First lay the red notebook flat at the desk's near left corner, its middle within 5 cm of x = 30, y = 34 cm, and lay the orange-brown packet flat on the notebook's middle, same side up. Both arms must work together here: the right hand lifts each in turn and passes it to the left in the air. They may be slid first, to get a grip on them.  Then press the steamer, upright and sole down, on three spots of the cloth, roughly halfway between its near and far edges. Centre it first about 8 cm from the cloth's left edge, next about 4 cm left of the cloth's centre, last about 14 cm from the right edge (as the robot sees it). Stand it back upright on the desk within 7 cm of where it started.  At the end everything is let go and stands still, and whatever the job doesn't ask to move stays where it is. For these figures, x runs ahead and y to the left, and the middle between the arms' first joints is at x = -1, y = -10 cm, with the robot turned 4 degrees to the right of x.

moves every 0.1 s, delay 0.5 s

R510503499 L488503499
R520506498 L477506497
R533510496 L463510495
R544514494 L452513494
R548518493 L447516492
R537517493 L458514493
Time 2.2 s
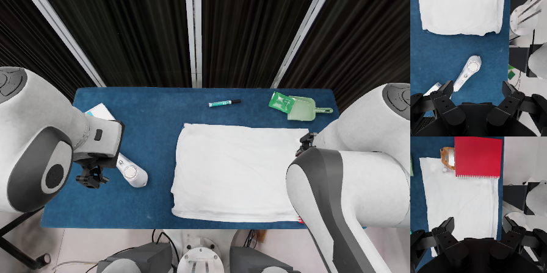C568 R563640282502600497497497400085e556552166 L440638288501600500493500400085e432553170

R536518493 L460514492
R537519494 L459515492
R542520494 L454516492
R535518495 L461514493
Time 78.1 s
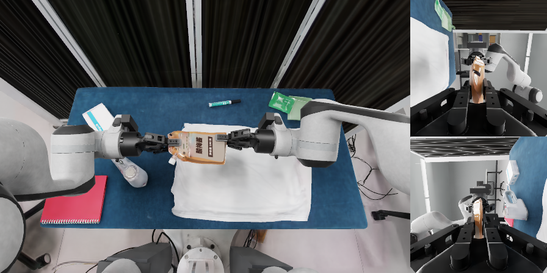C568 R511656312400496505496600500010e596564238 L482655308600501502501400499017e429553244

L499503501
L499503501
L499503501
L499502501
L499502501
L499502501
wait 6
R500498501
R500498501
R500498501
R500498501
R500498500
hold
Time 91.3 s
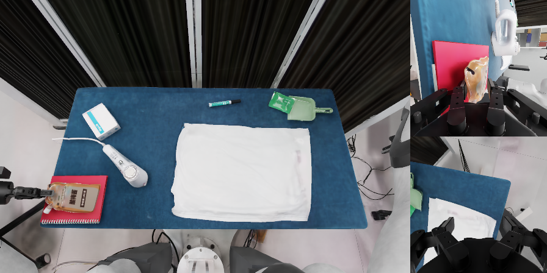C568 R624641284500600500518500402085e527553218 L365701277589546504546411500034e385583256

L509446503501510526527
L521449506504514525516
L529463507507519521505
L530477507508522518500
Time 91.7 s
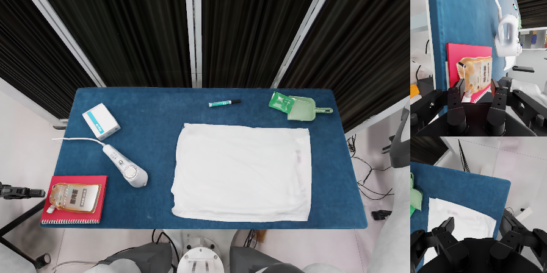C568 R624641284500600500518500402085e527553218 L358698277586551504551414500052e386580254

L529488507509524515500
L526495507509526513500
L524498508510527512500
L522499510510528511500
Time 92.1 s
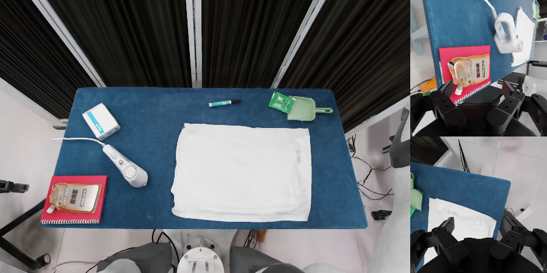C568 R624641284500600500518500402085e527553218 L359682279572569499569428493085e399564247

L521499511511528510500
L521498512511528510500
L521497512511528510500
L521497512511529510500
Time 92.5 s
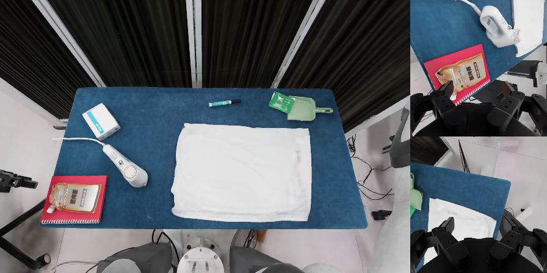C568 R624641284500600500518500402085e527553218 L369675282562578491573438472085e411554237

L521496513511529510500
L521496513511529510500
L521496514512528510500
L521496514512528510500
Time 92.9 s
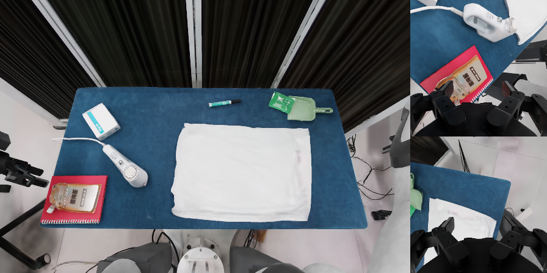C568 R624641284500600500518500402085e527553218 L377674285553583484567447448085e416550232

L521495514512529510500
L521495514512529510500
L522495515512529509500
L522495515512528509500
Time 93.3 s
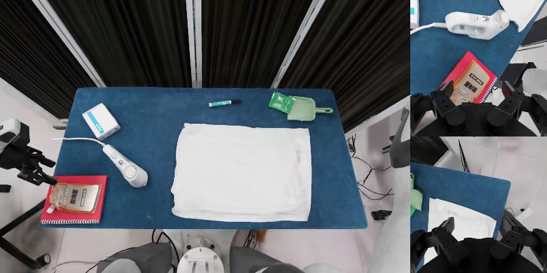C568 R624641284500600500518500402085e527553218 L385673289543588480554457427085e420548226

L521495516512529509500
L521494516512529509500
L522494517512529509500
L522494517512528509500
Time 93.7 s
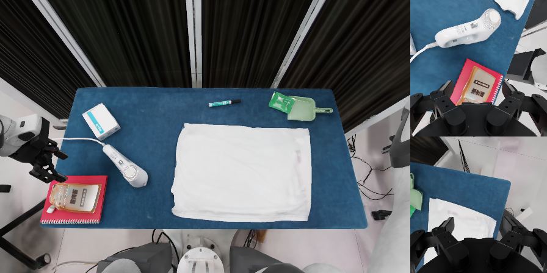C568 R624641284500600500518500402085e527553218 L393672293532593480535469412085e424546220

L522493518512528509500
L522493517512528509500
L515495514510522507500
L513495512509519506500
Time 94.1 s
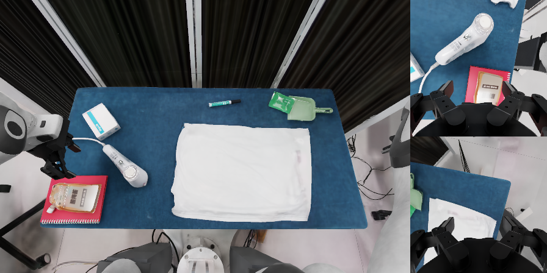C568 R624641284500600500518500402085e527553218 L401670296521596483512480403085e427545214

L510496512508518506500
L509496512507517505500
L509496512507516505500
L506496510505512504500
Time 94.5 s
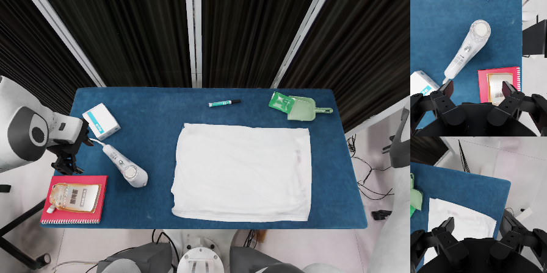C568 R624641284500600500518500402085e527553218 L409669300511599488489490401085e429544209

L505496510505511504500
L504496510505511504500
L505496511506511505500
L507496511506512505500
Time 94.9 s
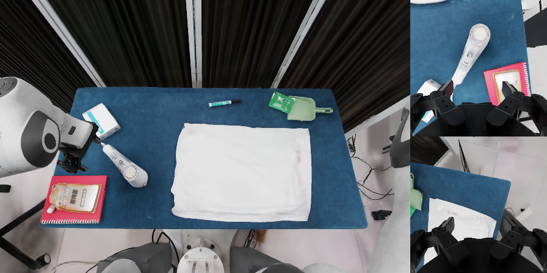C568 R624641284500600500518500402085e527553218 L413668302506600493475495403085e429544206

L506496510505510504500
L504497508504508503500
L501497507503506503500
L499498507503505503500
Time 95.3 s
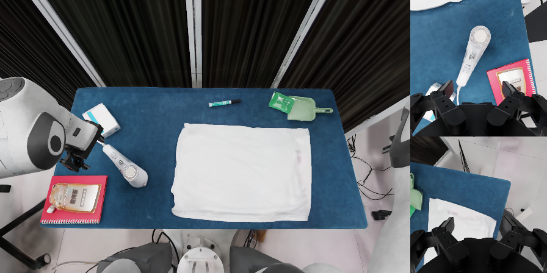C568 R624641284500600500518500402085e527553218 L415668303504600495468497405085e430544205

L499498507503505502500
L499498507503505502500
L500498506502504502500
L500498503502503501500
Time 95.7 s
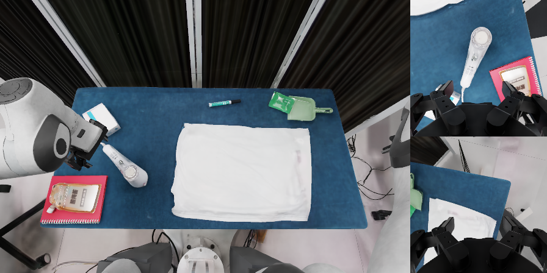C568 R624641284500600500518500402085e527553218 L417667304502600497463498407085e430544204

L500499502
hold
hold
hold
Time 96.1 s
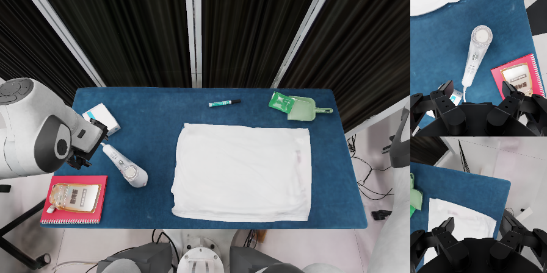C568 R624641284500600500518500402085e527553218 L417667305501600499460499408085e430544204

hold
L505511498500506500479
L511522497500513500479
L517535496499519500479
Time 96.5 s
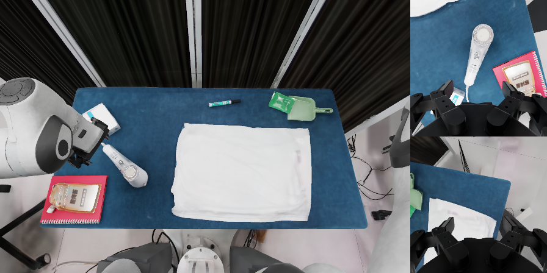C568 R624641284500600500518500402085e527553218 L417667306500600500458500409085e430544204

L521544495499522500493
L516540498498517500500
L512544500498514500500
L508544503497511500500
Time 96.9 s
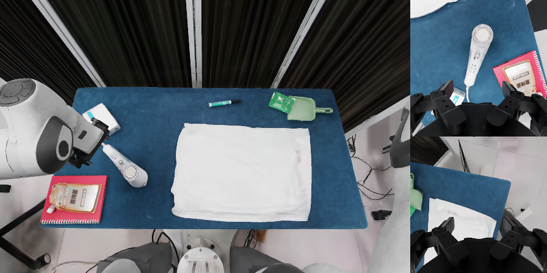C568 R624641284500600500518500402085e527553218 L418667306500600501455501411077e430544204

L505541504498508500500
L503539505497504500500
L501536505
L500532505
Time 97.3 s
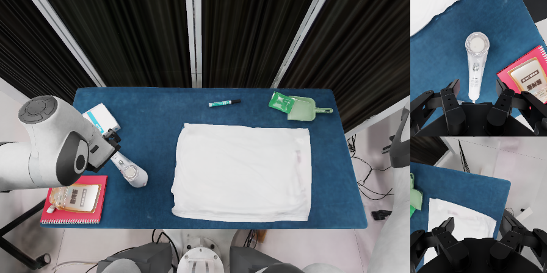C568 R624641284500600500518500402085e527553218 L423676303500600502438502422063e430544208

L500529505
L500525505
L500519505
L500517506
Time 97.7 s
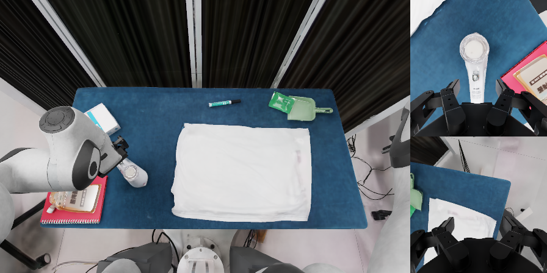C568 R624641284500600500518500402085e527553218 L425686302499600502431501428063e431545216

L500517506
L500518506
L500519506
L500519505
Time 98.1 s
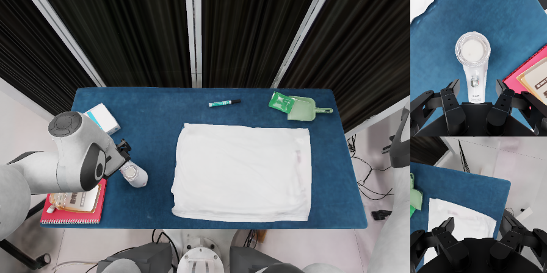C568 R624641284500600500518500402085e527553218 L425692302499600501430500428063e431546223

L501516505
L501513506
L501511506
L501510507
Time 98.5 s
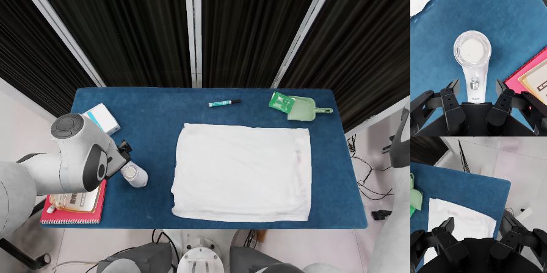C568 R624641284500600500518500402085e527553218 L425694302499600501430500428063e432546225

L500509507
L500509506
L500507506499499500460
L500505504500500500460
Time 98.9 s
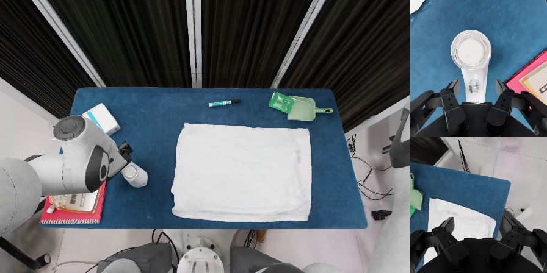C568 R624641284500600500518500402085e527553218 L425696302499600501430500428063e432547228

L501502502500500500460
L501499500500500500460
L501498498500500500460
L501498498500500500460
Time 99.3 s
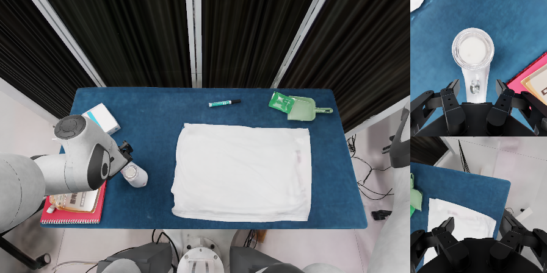C568 R625641284500600500518500402085e527553218 L425698303500600500431500427063e432547230

L501498498500500500460
L501498498
L501498498
L501498498
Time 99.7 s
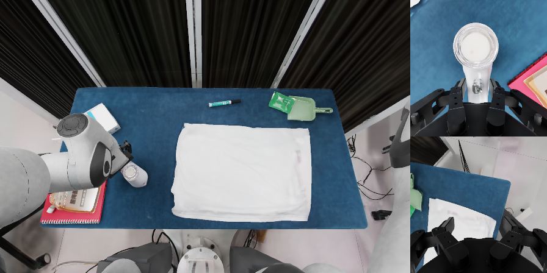C568 R625641284500600500518500402085e527553218 L425699304500600500431500427041e433548232

L501498498
L501498498
L501498498
L501498498
L501498498
L501498498
L501498498
L500498498
L499498498
L499498498
L499498498
L499498499
L498498500
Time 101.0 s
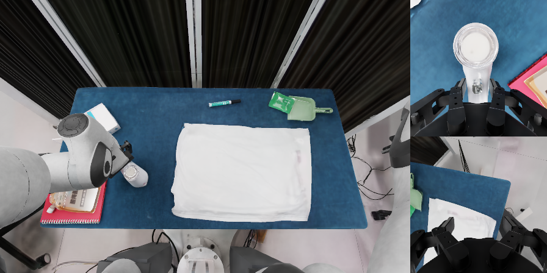C568 R624641284500600500518500402085e527553218 L425699304500600500431500428041e433548232

L498498501
L498498501
L498498502
L498499502
L498499502
L499499502
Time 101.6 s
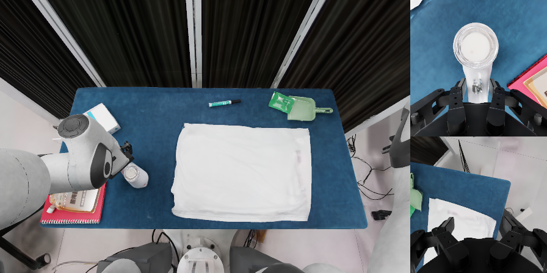C568 R624641284500600500518500402085e527553218 L426699303500600500431500427041e433548232

L499499502
L499499502
L500499502
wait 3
L500487501
L500473501
L514465502500497500490
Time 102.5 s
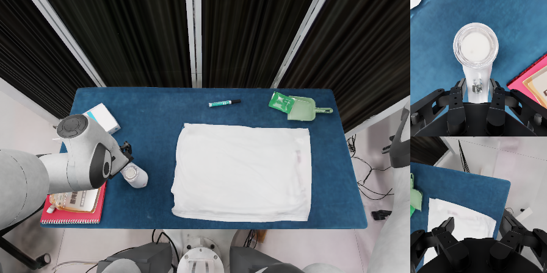C568 R625641284500600500518500402085e527553218 L425699303500600500432500427041e433548231

L527461503501493499490
L541471503501490499490
L551484502501490499490
L552495501500490500490
L553503500500490500490
L552505500499490500490
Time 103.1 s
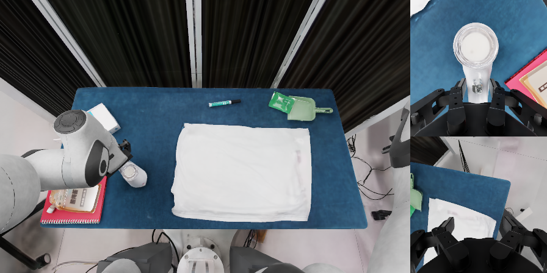C568 R625641284500600500518500402085e527553219 L426693303499600499432499427041e432546226

L553505502500491499490
L556505503500491499490
L557505505500490499490
L555505507499490499490
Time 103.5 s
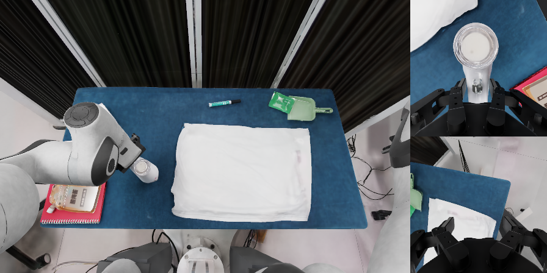C568 R625641284500600500518500402085e527553219 L438686304500600501441500420041e433545219

L556507508499490498490
L557508508498489498490
L555510507498489498490
L557511507498489498490
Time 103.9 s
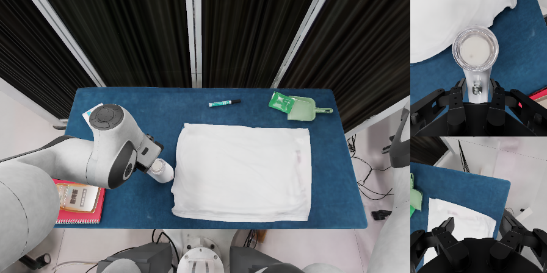C568 R625641284500600500518500402085e527553219 L451686303499600501449500414041e436545219

L559511507498488498490
L556511506498489498490
L556511506498490498490
L555512506498490498490
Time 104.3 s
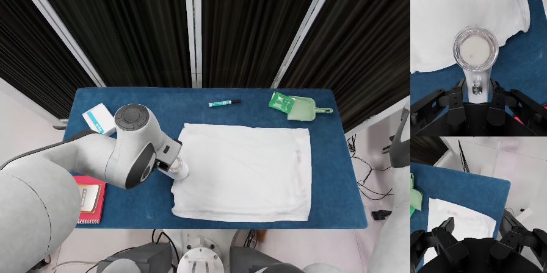C568 R625641284500600500518500402085e527553219 L464685304498600502458501409041e438545220

L547517506498492498490
L538521505498493499490
L526527504498496499490
L518531504498498499490
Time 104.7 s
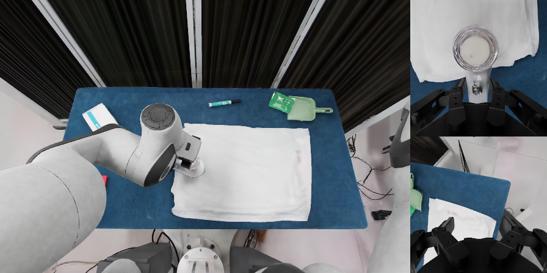C568 R625641284500600500518500402085e527553219 L477685304498600502468502405041e442546223

L514529505
L514527506
L513523506
L513521506
